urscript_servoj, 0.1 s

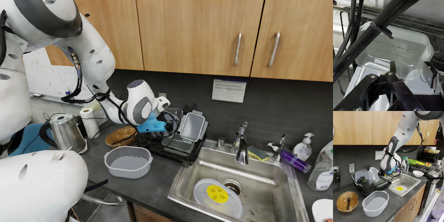R joints 35 25 -34 -138 9 179 -8, 585 -37 311, 36 -19 -91, -5 97 -23, 45. Camera -53 -329 820, 81 36 -47, 38 -92 -5
servoj([0.6186, 0.4362, -0.5925, -2.4025, 0.1505, 3.1255, -0.1412])
rq_move(125)

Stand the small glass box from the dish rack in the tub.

servoj([0.5964, 0.4932, -0.5307, -2.3110, 0.2173, 3.1064, -0.0646])
rq_move(122)
